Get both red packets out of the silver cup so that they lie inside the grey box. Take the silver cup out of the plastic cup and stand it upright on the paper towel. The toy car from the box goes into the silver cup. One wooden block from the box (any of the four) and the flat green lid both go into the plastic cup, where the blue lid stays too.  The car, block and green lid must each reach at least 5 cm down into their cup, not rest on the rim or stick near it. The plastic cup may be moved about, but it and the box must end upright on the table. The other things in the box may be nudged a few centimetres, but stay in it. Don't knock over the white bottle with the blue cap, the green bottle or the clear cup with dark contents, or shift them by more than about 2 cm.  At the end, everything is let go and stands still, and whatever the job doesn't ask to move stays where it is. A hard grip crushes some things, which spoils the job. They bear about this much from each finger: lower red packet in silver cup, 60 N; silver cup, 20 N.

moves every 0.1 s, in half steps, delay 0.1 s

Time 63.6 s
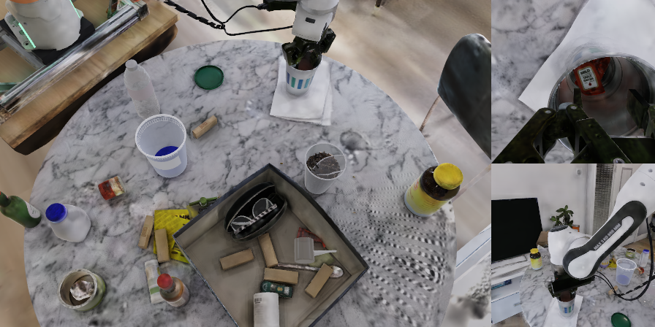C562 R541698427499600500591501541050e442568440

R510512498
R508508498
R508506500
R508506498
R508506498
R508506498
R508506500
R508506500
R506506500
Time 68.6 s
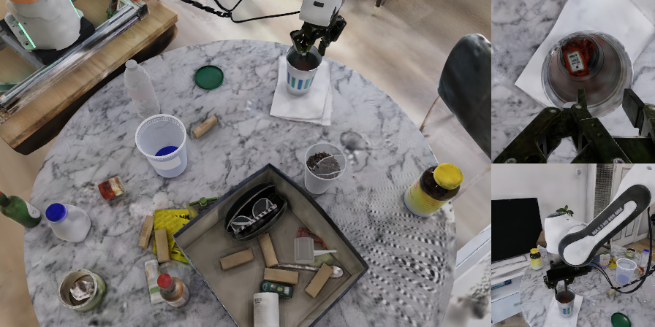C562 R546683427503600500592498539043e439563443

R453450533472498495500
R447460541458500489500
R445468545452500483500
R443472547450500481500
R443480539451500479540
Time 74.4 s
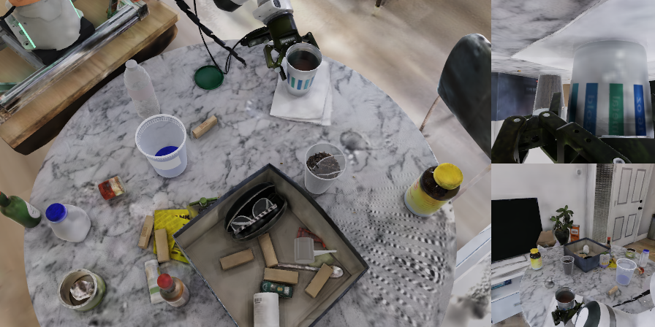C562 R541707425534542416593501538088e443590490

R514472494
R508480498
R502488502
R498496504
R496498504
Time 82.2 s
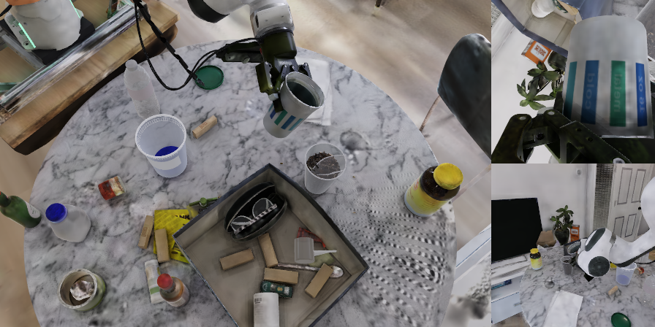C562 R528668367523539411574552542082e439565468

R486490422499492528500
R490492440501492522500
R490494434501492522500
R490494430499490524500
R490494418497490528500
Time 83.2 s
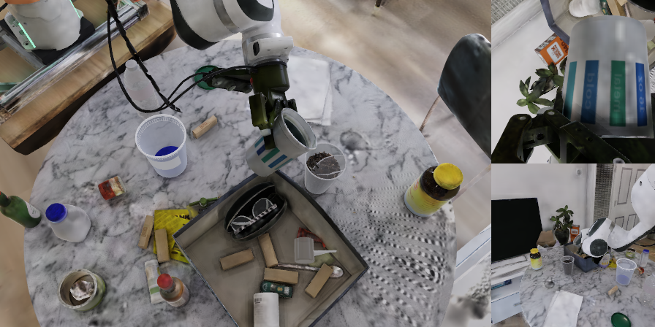C562 R519664340516539409555573541082e441566456

R496502428497490522500e511518454
R496500424497490524500e511520450
R494500414497490528500
R500504434499492522500
R500506430499492522500
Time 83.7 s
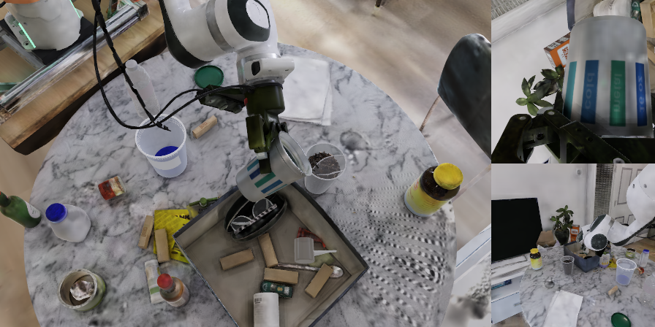C562 R515662326513537408543582539082e443568449

R500506428497490524500
R498504416497490526500
R500506434499490520500
R500510428499490522500
R500514422497490526500
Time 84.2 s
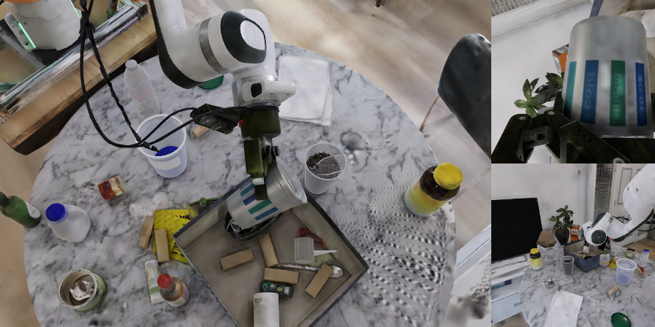C562 R512661313511535407531587537082e444572442

R500516422495490528500
R502532424495486534500
R506544430497484540500
R511560442497480546500
R515570452497478550500
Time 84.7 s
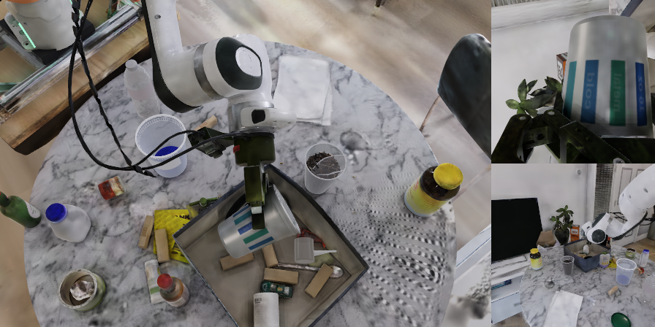C562 R509664300509533406510594534082e446579434

R519578462497478550500
R521584467499476552500
R523584473499478550500
R521578475499478546500
R519564478499482536500
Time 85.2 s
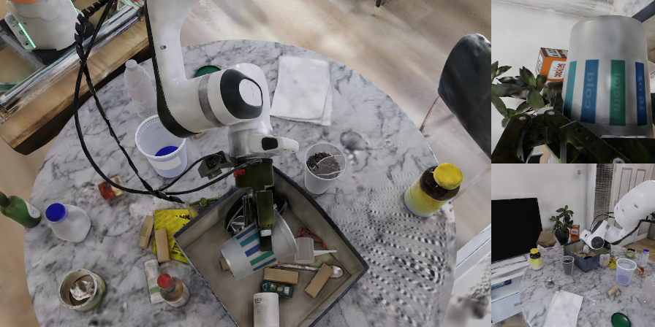C562 R509677295509533406476592530082e447589428

R518552482499482538500
R516544486499482542500
R514538490497480546500
R512534492497480548500
R510526492499486534500
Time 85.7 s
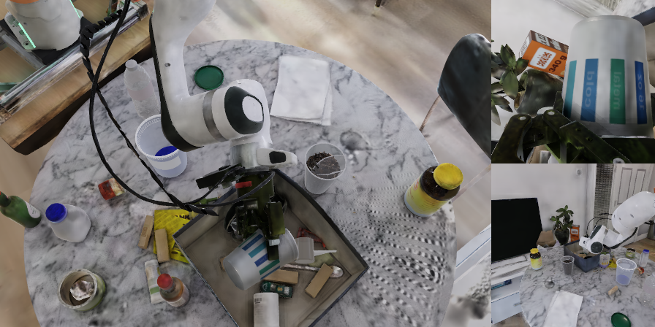C562 R510684293510533406450583524082e448595425

R510524494499486534500
R510524494499486538500
R508520494499488532500
R508522494499488534500
R506524494497486538500
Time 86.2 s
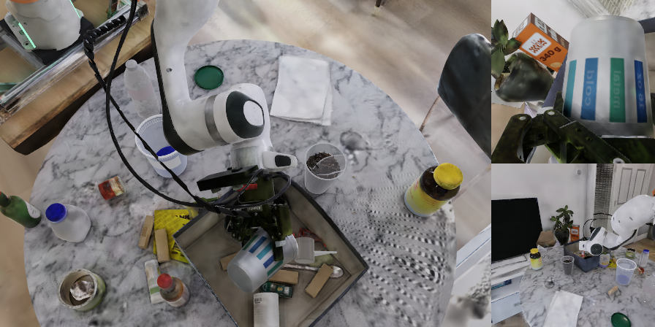C562 R511687293511534406431570518082e448597424

R506522494499488530500
R506518494499492520500
R506514494500496510500
R506510494
R506508494
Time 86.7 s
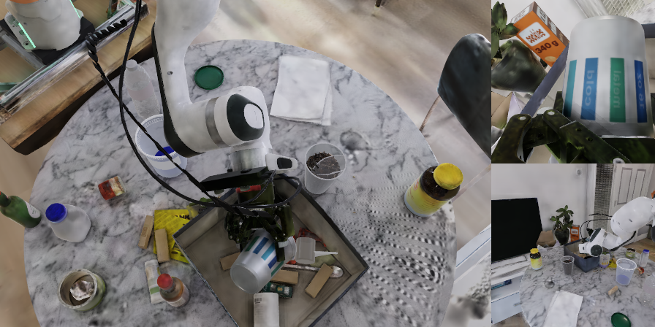C562 R511689293511534406422561513082e448598424

R504508494
R504508494
R502506496
R502504498
hold
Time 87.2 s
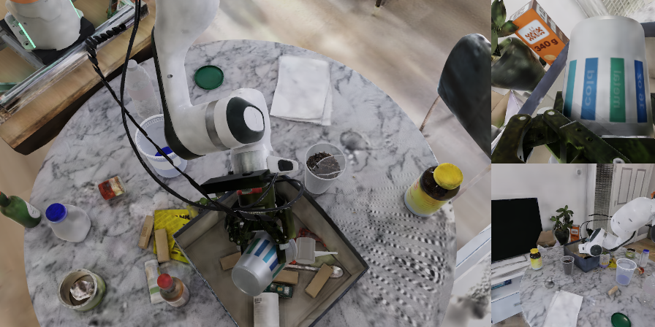C562 R511690292511534407421561513082e447599422

hold
hold
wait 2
R498480506502506484500
R496460510503512470500
R496440514505516458500
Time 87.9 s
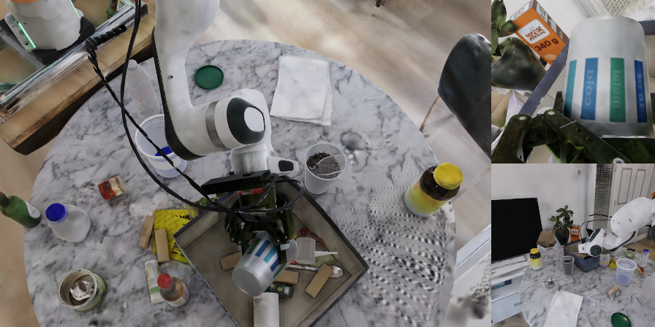C562 R512689292511534407424564514082e447598423

R492426518507520450500
R487420524509522448500
R481422528511522448500
R479426533511522446500
R477430535513522446500
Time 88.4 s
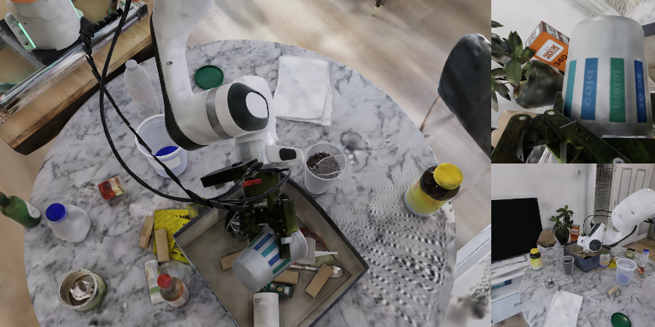C562 R514676293512532406449583522082e447592426

R477438539513522446500
R479444543513520446500
R479452551515520446500
R481458558515520446500
R488468578517518450500
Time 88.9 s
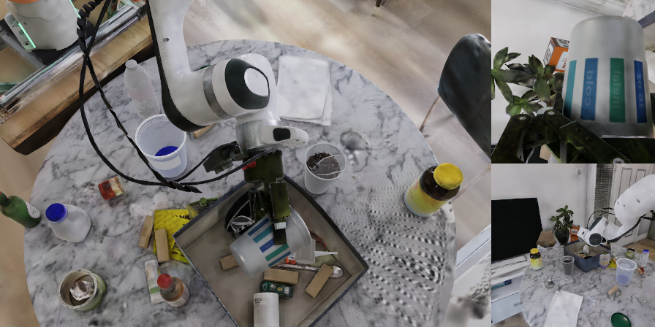C562 R514666298512532406481594529082e447583431

R494476596517516454500
R492482594517514462500
R492492598515512466500e481434552
R491500600515514466500
R491506604515514466500
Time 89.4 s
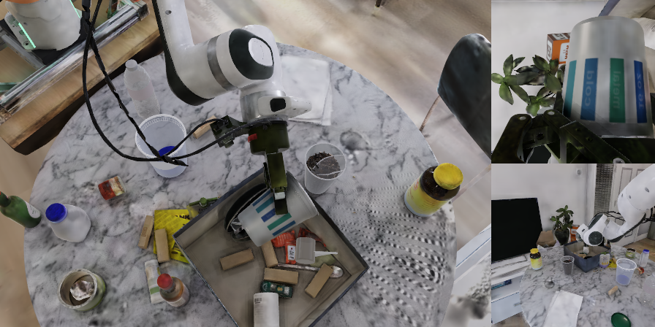C562 R518664312514535408506593536082e446576439

R488506582513510474500
R490506584511510474500
R490506588513512472500
R494508598513512470500
R492504580511510476500
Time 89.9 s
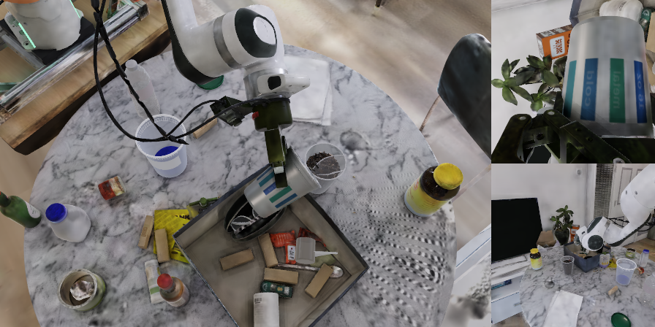C562 R522667328517538409524588541082e445572446

R492504584511510476500
R490506586513512472500
R492508596513514468500
R490506578511512476500
R490506582511512476500
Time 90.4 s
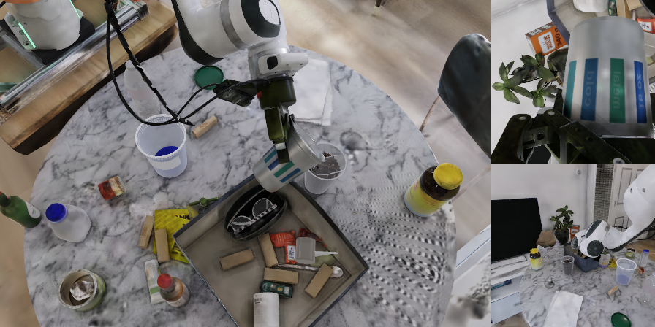C562 R525669341519540410537582544082e444569452

R492506584513512472500
R494508594513512468500
R490504576511510476500
R490506580511510476500e477466525
R490506584513512474500
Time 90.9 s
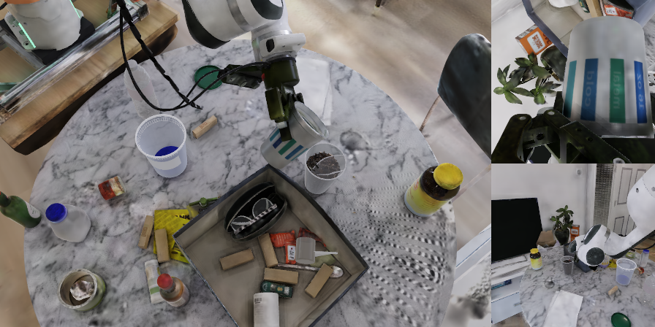C562 R529671355522541411551573546082e442568458

R492508592513512470500
R488502574511510476500
R490504578511510476500
R490506582513512474500
R494508592513514470500
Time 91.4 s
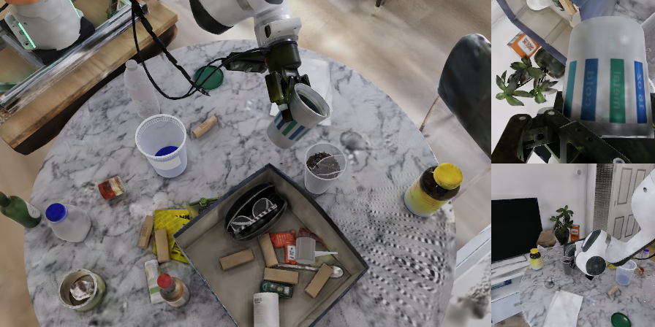C562 R532674368526542413563561548082e441566463

R490504572511512476500
R490504576509510476500
R492506578511510474500
R494508588513512470500
R490504570511510476500
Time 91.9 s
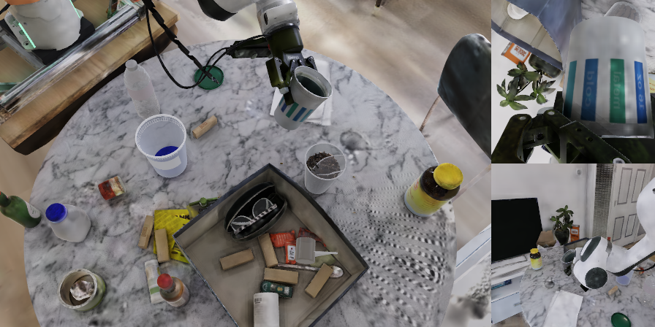C562 R536676383529542414574547548082e440566468

R492504574509510476500
R492506576511512474500
R496508586511512470500
R494506568509510478500
R496506570509510476500e489492520
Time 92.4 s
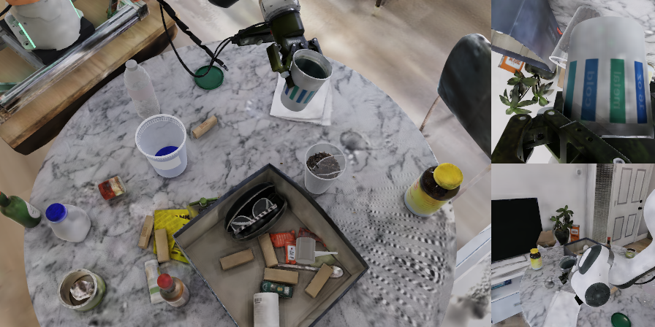C562 R539678398532542415582532547082e439567473

R498508572509512474500
R504510582511512470500
R504506566509510476500
R506510568509510474500
R508518570509510470500
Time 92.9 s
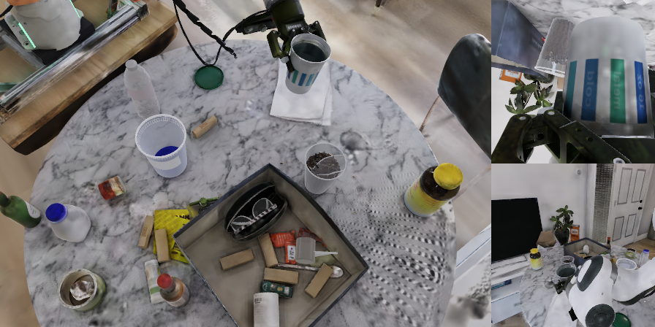C562 R541680412534543416589515544082e438568478

R510522566509510470500
R510542562505508474500
R509560556503508480500
R505550536502506486500
R504558518500504492500
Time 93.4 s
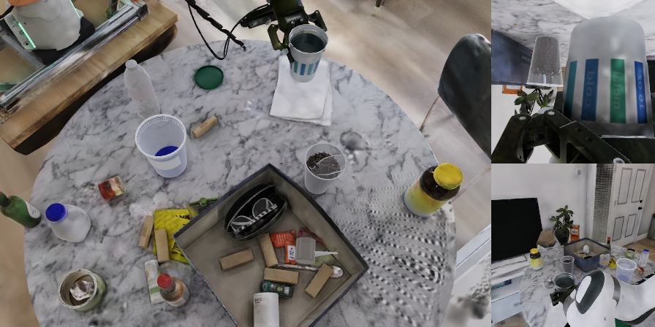C562 R542687423537542417591502541082e439572482

R502556506498504494500
R502556500
R502548500
R502542498
R502536498
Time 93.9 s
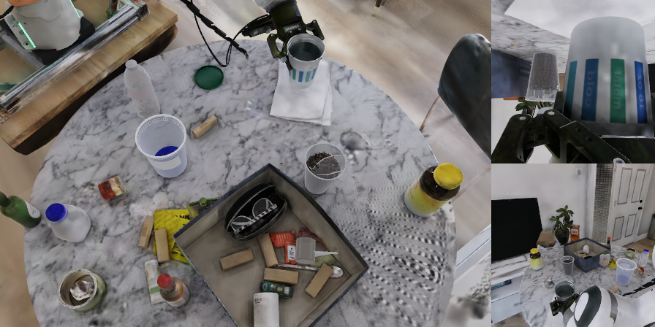C562 R543696424537541416591502541082e442580484

R500530496
R500526498
R498522498
R498522498
R498522498
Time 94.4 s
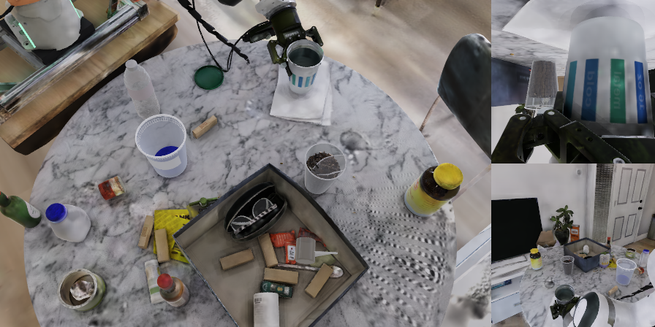C562 R543701424537540416591502541082e443584485

R498522498
R498516498
R498512498
R498506498
R496504498
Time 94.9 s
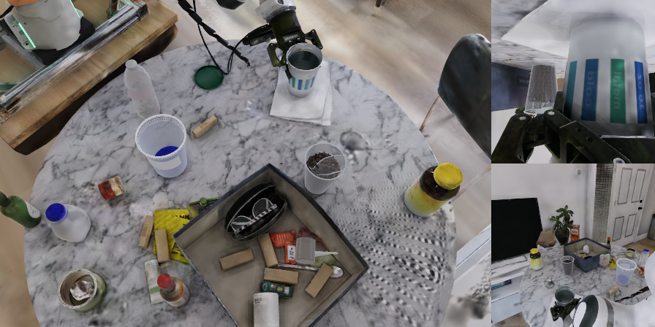C562 R543703424537540416591502541082e444586485

R496504498
R496504498
R496502498
R496502500
hold
hold
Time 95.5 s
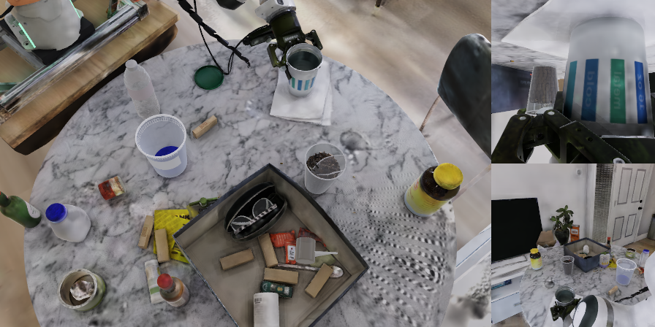C562 R543703424536540416592500540082e444586485

R498502500500500500506
R498502500500500500506
R498502500500498500505
hold
hold
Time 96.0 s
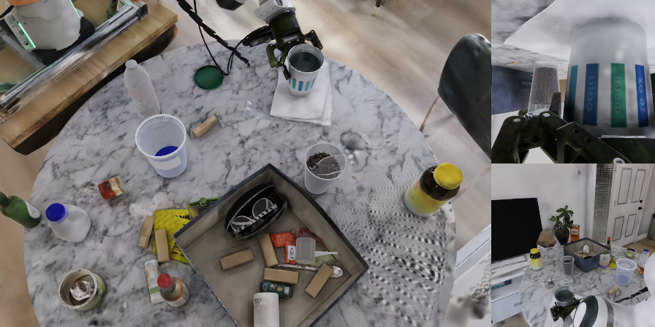C562 R543704424536540416592500539088e444586485

R502496502
R502496502
R502496502
R502496502
R502496502
R500510502
R500522502
R494532512
R491540524
R483530546
R478518563
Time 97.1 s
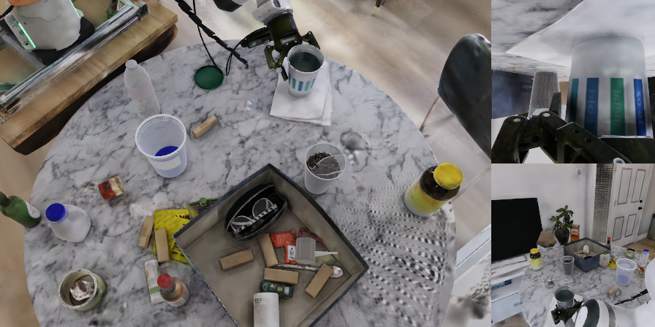C562 R541708427537541417591500541088e443587486

R478478563
R473444553
R471400539500506502500
R467366529502508502500
R454360517504508506500
